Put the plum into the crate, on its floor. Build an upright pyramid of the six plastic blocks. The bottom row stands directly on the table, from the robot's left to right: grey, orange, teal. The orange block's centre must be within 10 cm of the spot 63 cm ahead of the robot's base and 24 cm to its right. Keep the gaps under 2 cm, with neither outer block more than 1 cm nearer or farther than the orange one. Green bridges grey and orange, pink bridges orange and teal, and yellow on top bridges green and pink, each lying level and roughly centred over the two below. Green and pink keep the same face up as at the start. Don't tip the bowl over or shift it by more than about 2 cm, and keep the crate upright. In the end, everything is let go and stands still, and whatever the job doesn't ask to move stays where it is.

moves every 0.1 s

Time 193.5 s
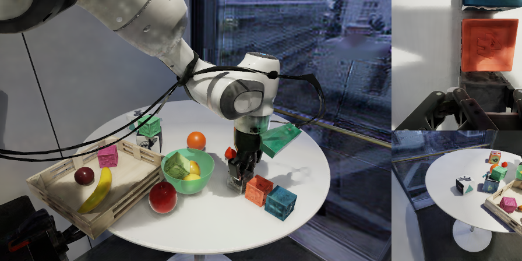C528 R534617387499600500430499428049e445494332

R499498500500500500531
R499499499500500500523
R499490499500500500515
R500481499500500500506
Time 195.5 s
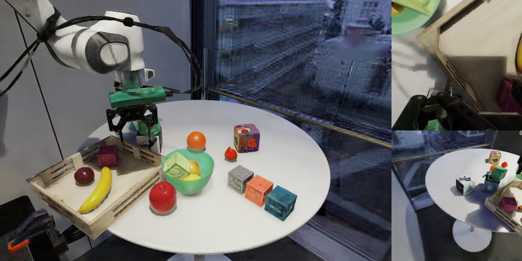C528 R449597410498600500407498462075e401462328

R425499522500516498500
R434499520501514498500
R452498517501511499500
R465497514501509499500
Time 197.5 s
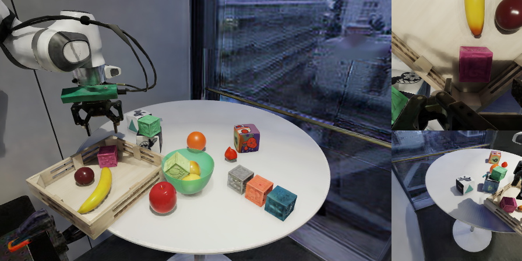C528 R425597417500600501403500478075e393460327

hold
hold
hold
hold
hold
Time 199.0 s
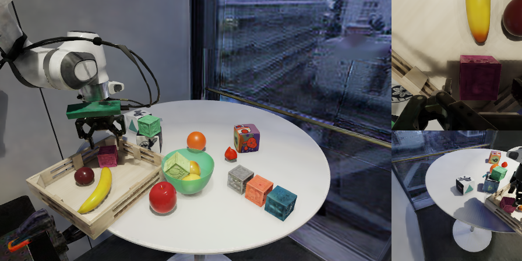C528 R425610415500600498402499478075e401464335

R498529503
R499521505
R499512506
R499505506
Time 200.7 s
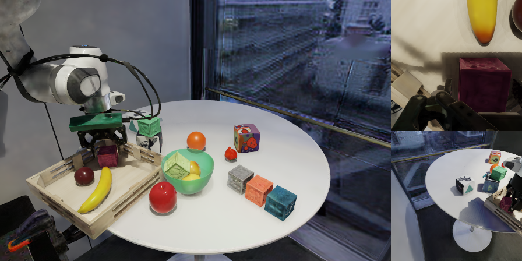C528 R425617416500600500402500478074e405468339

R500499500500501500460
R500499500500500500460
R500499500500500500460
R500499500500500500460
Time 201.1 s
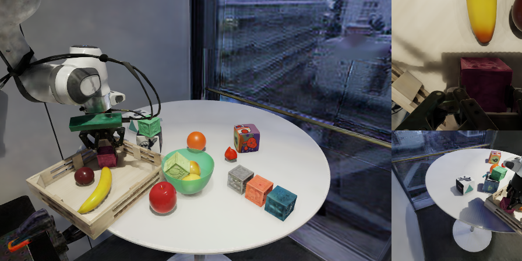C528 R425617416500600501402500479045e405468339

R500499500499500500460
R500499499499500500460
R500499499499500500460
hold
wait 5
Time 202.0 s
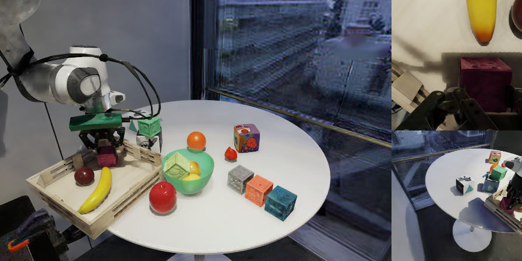C528 R425617416500600500402500479045e405468339

hold
hold
hold
hold
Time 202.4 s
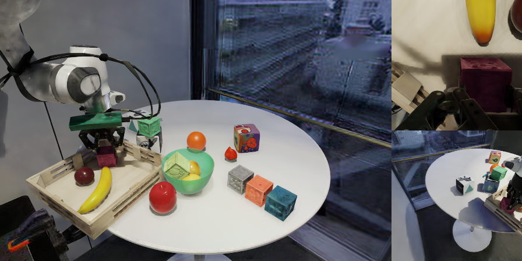C528 R424617416500600500402500479045e405467339

R501490500
R501481501
R501460501
R501443501
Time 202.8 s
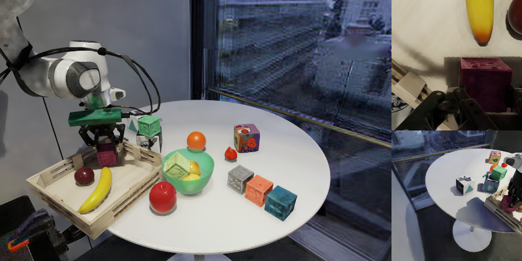C528 R425612416500600498402500480045e402466336

R511426497
R522415491502496501490
R543421482502492501490
R559432475502489501490
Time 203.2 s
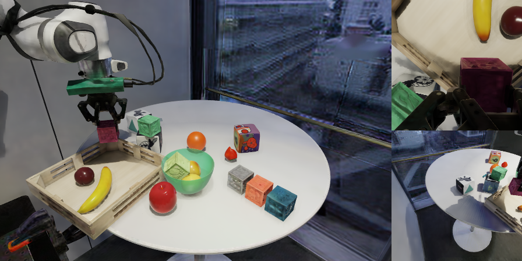C528 R432589414500600498402500478045e392460325

R572453470502487501490
R580470469502485502490
R584486469502484502490
R586496471502483503490
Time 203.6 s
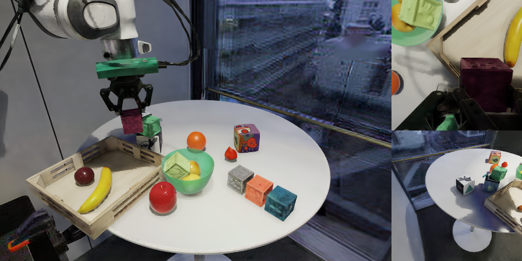C528 R456578404501600499406501467045e392458319

R587501473501482503490
R589505476501481503490
R592507477501481502490
R594508477501481502490
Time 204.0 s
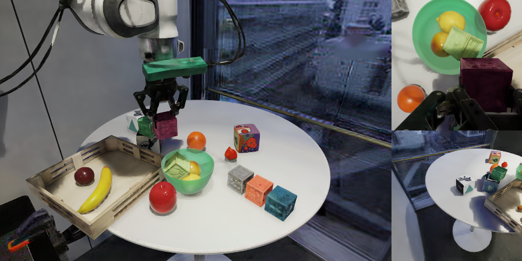C528 R481576394501600500412500453045e401460320

R595508476500481502490
R595508476500481502490
R596509476501481501490
R597510476501482501490
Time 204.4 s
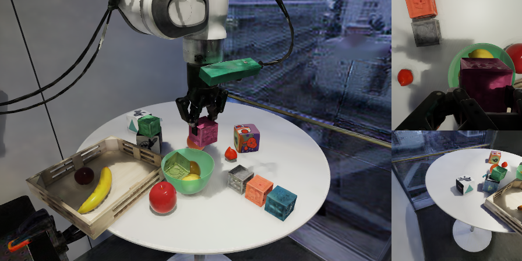C528 R507575385500600499420500440045e414465323

R598516476501483501490
R598521476501484502490
R594535478501488502490
R591548479501492502490
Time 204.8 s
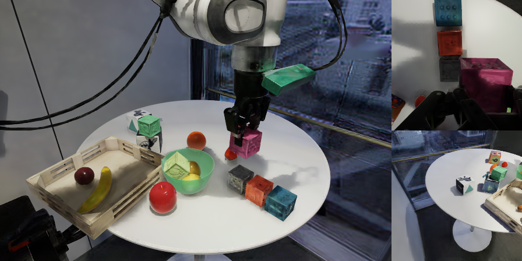C528 R532578376500600498427499432045e429475325

R571558486502494501490
R553564492502495501490
R534556499502496501490
R524545503502496500490
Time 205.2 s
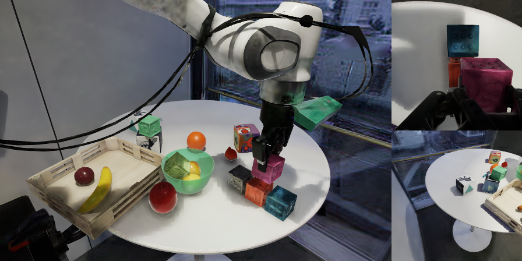C528 R544594372498600497428496431045e442487327

R519532504503496499490
R516523503503496498490
R514518503503497498490
R512516502503497498490
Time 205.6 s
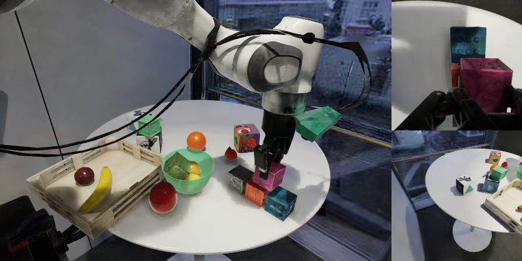C528 R545599372497600497428496430045e444490328

R512515502503497498490
R511514502503497498490
R511514502503497498490
R511514502503497498490
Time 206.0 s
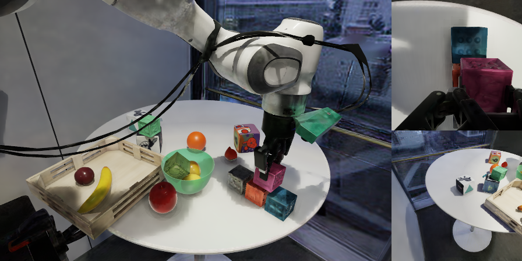C528 R545599372497600497428496430045e445491328

R511514501503497498490
R511514501503497498490
R511514501503497498490
R510514501503497498490
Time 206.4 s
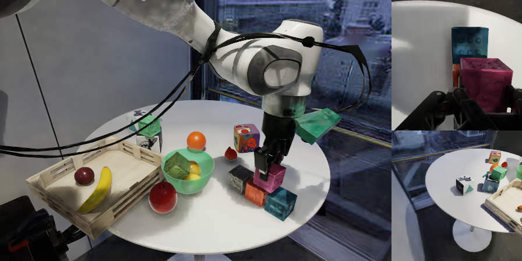C528 R546600372498600497428496430045e445491328

R510515501503497498490
R510515501503497498490
R510515501503497498490
R510515501503497498490
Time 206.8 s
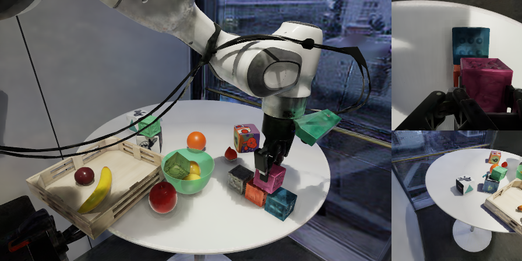C528 R546601373498600497428497430045e445491328

R509514501503497498490
R509513500503497498490
R509512500503497499490
R509512500503497499490
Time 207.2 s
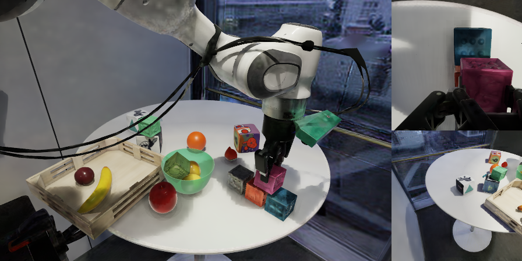C528 R546602373498600498429497430045e446492328

R508511500502497499490
R506508500
R504503502
R502499503
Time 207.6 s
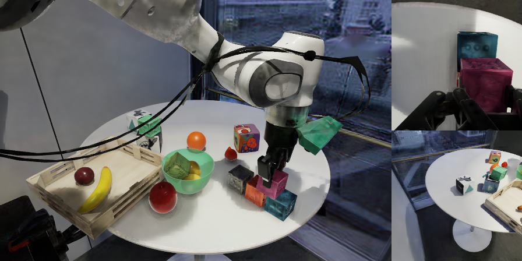C528 R548605372499600499430499428045e447493328

R500497503
R499498502
R498499500
R498500499
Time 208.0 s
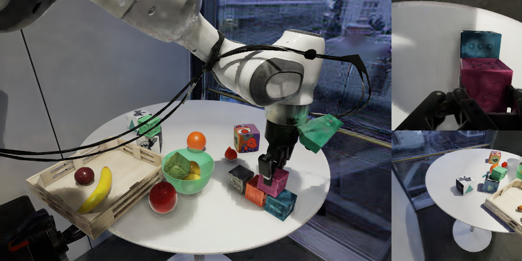C528 R548604373500600500431500428045e447494328

R498500498
R498500498
R498500498
R498500499
R498500499
R498500499
R498500499
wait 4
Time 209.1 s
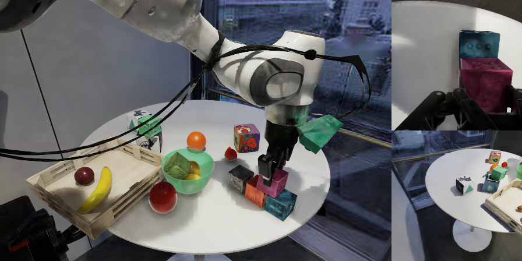C528 R548604373499600500431499428045e447494328

R499499500500501500531
R500499500500501500531
R500499500500501500531
R499499500500501500523
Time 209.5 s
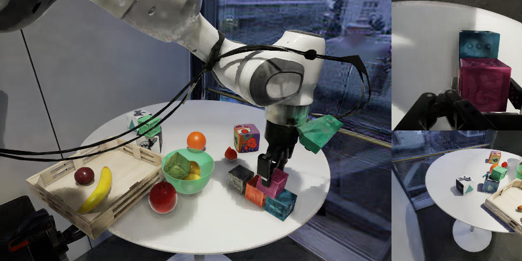C528 R548604373499600500431499428065e447494328

R499499500500501500514
R500499500500501500506
hold
hold
hold
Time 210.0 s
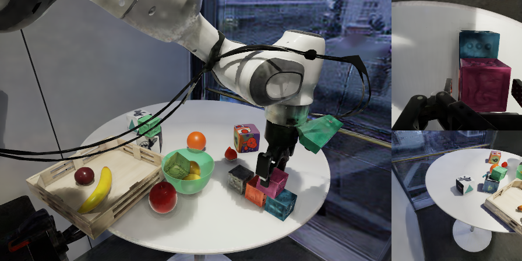C528 R548604373499600500430499428075e447494328

hold
hold
hold
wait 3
R499490500
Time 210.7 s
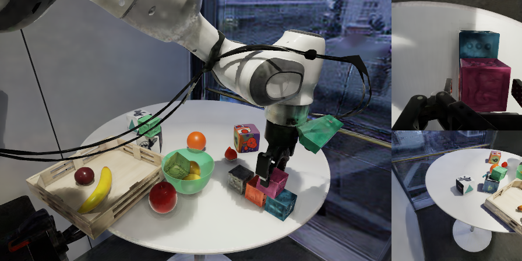C528 R548604373499600500430499429075e447493328

R499481500
R495464503
R490450507
R471446522501499500500
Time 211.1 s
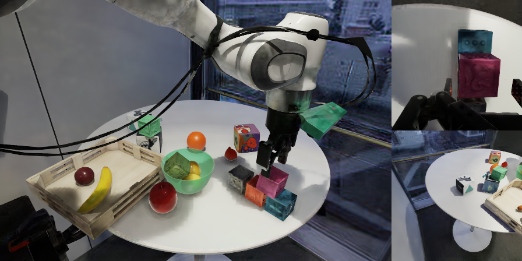C528 R547594373499600499430499429075e444489327

R453447536501498500500
R434462547500496500500
R422474551500496500500
R417487550499496500500
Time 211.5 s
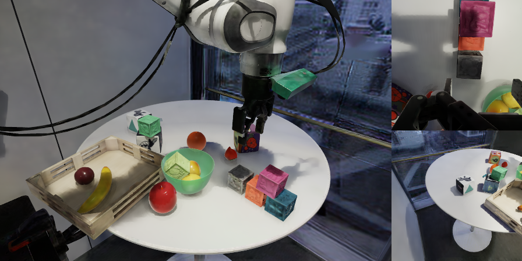C528 R531581388498600500432499426075e434480329

R417494548500496500500
R421499546500496499500
R423500546501496498500
R425501547501495497500
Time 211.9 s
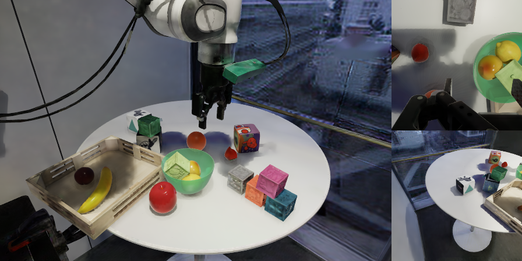C528 R507580404497600499436497423075e424473331

R426500548501495497500
R426499549501495497500
R428499549501496497500
R429499549501496497500
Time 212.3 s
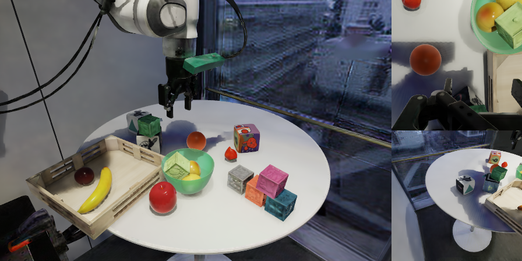C528 R483579419496600499439497421075e416469333

R431499549501496497500
R441499544501496496500
R450499538502497496500
R464500529502498497500
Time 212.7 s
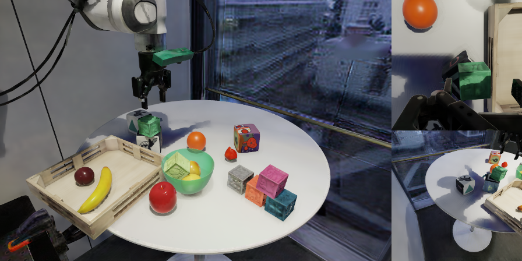C528 R463578433497600498442497418075e411468336

R474501522502499497500
R488501513502499497500
R496501508502499497500
R501502505502499498500
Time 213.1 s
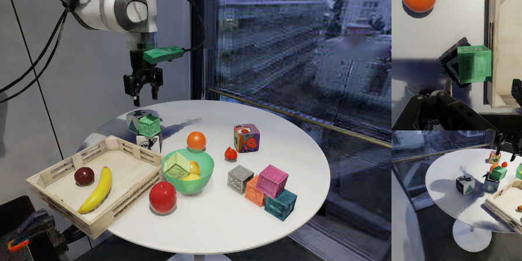C528 R457578436497600498443497418075e409468337

R502502504502499498500
R502502504502499498500
R502502503
R501501502
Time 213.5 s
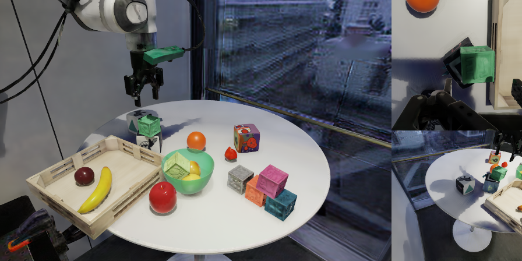C528 R458579437499600500443499418075e409468337

hold
hold
hold
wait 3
R500513498500495500500
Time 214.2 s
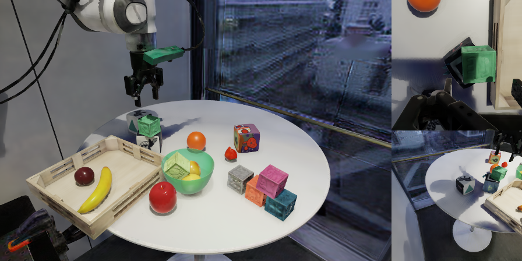C528 R458579437499600500443499418075e409468337

R499526497500490499500
R498538496500490500500
R498546497500492501500
R500544500500495501500
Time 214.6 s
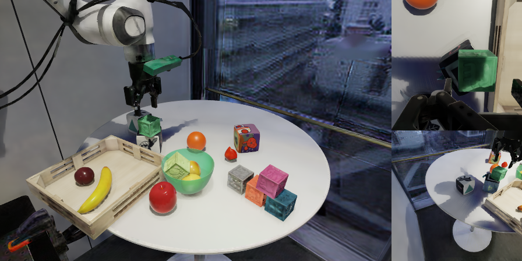C528 R457588435501600500448500414075e410469338

R502539502500496501500
R504531503500497501500
R505525503
R505516503
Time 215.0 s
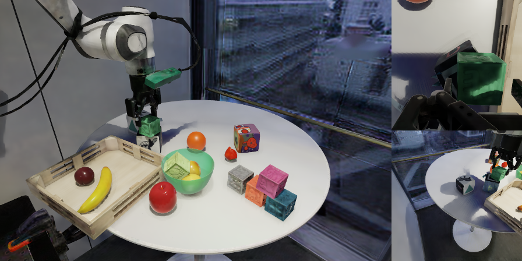C528 R456596435500600500450500413075e413472341

R505511502
R505507502
R505505502
R505505502
R505505501
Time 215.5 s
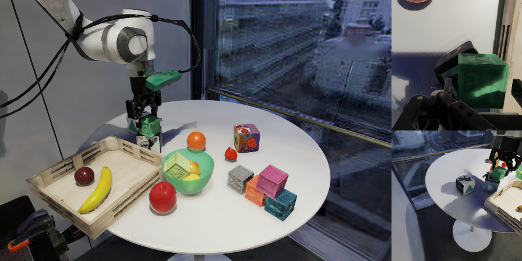C528 R456597435500600500450500413075e414472341

R505505502
R504504502
R502502503
R501500504
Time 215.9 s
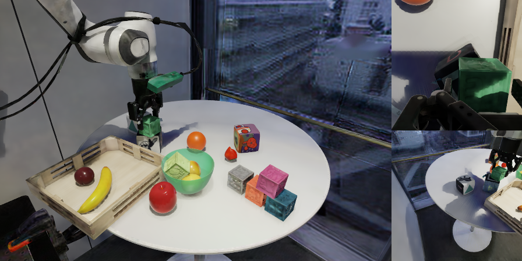C528 R457598435500600500451499413075e415473342

R500499503
R500499502
hold
hold
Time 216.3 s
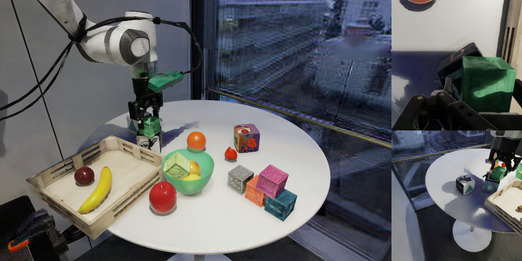C528 R458598436500600500451500413075e415473342

hold
R499499498
R499499498
R499499498
R499499498
R499499498
R499499498
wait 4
R499499500500500500460
R499499500500500500460
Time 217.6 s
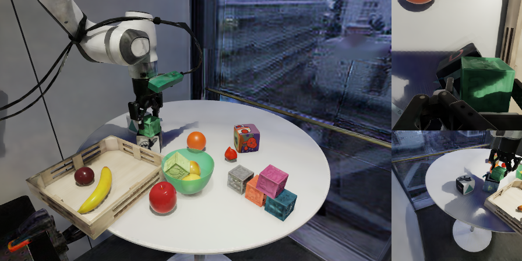C528 R457598436500600499451499413067e415473342

R499499500500500500460
R499499500500500500460
R499499500500500500460
R499499500500500500460
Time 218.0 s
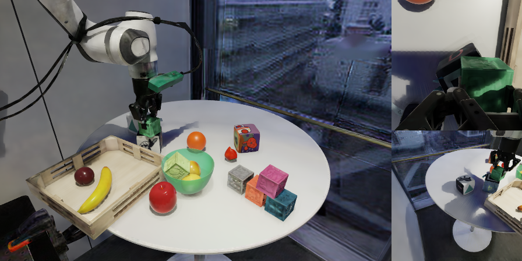C528 R458598436500600499451499413045e415473342

R499499500500500500460
R499499500500500500460
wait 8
R500492499
R500483499
R510470493
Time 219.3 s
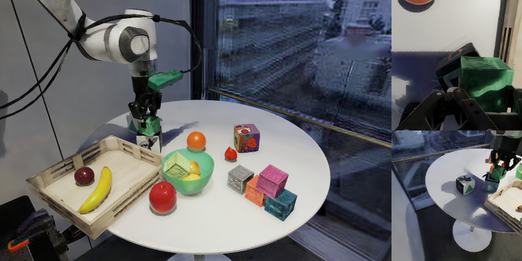C528 R457596436500600499451499413045e414472341

R520459487501501500490
R541459474501504500490
R558463461501506500490
R571474452501507501490
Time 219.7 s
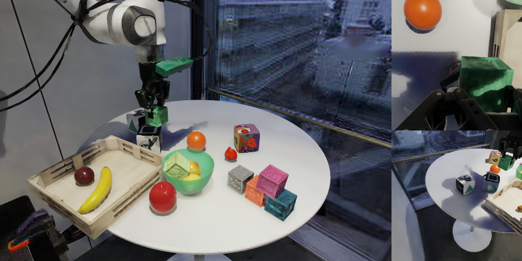C528 R468584429500600499448500415045e412469336

R575483449500508501490
R576490450500509501490
R574494453501509501490
R574497455501509501490
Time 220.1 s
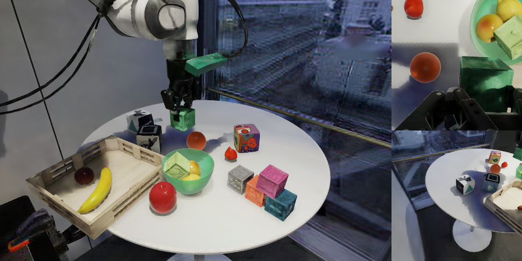C528 R491579412500600499440500420045e416468331

R575499456501509501490
R577504457501509501490
R578507458501508501490
R579516459501506502490
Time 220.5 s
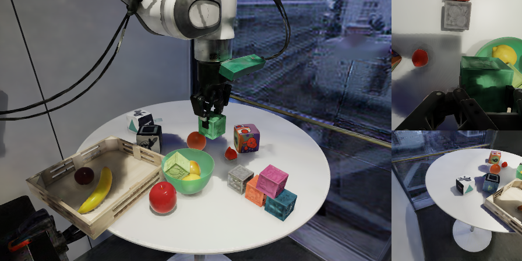C528 R512577397501600499433500426045e423471328

R579523460501505502490
R571539466501503502490
R564552471
R545556484
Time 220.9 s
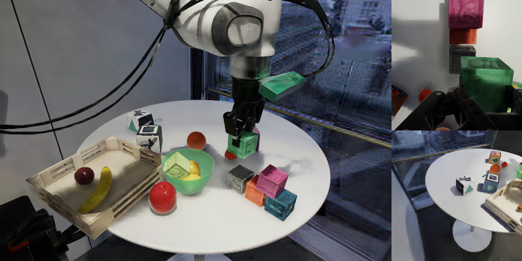C528 R530585385499600499430499428045e433478328

R532555494
R522544501
R517534504
R515524502
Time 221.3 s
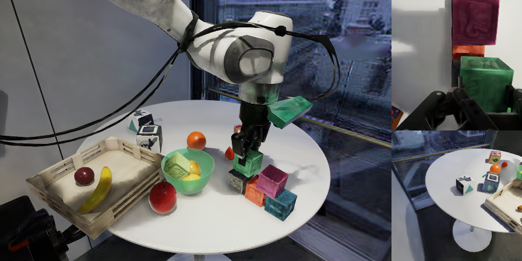C528 R533597384497600500430497429045e440485329

R514518501
R513514501
R512513500
R512512500
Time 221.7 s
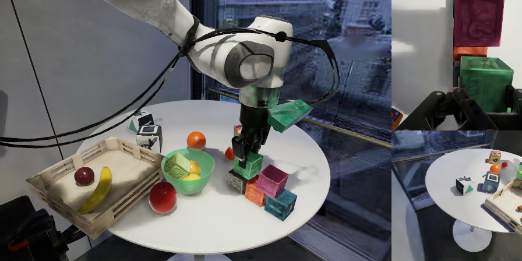C528 R534599384497600500430498429045e440486329

R512513500
R512513500
R512513500
R512513500
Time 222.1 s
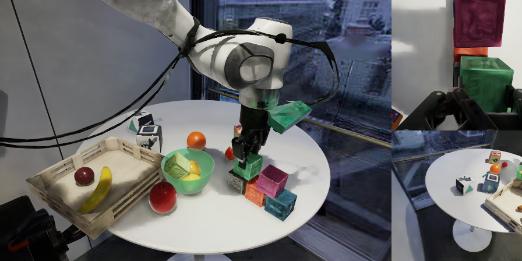C528 R534600384497600500430498429045e441486329

R512512500
R510511499
R509510498
R508508498
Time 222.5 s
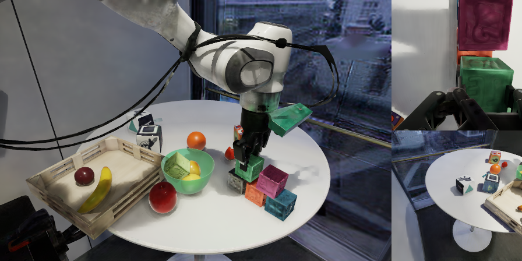C528 R535602384498600500430499428045e442487330

R507507498
R506506498
R506506498
R505505498
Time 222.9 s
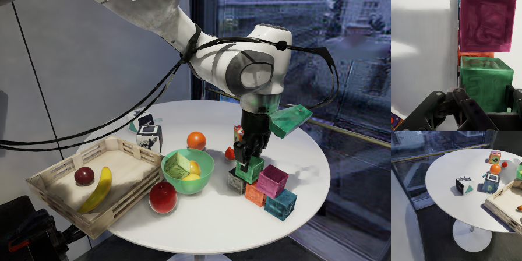C528 R535603385498600500430499428045e442488330

R505505498
R505504498
R505504498
R505503498
R504503498
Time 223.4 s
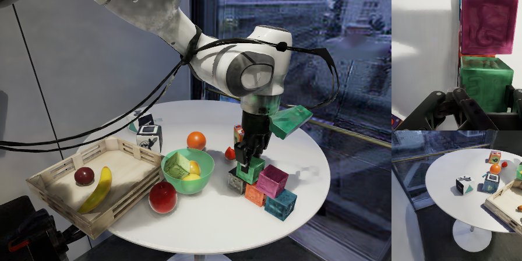C528 R536603384499600500431499428045e442488330

R503502498
R502501499
hold
hold
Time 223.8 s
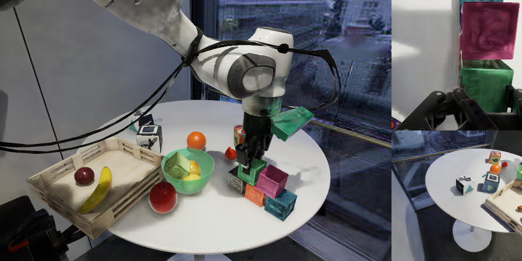C528 R537604384499600500430499428045e443489330

hold
hold
R499500501500500500531
R499500501500500500531
R499500501500500500531
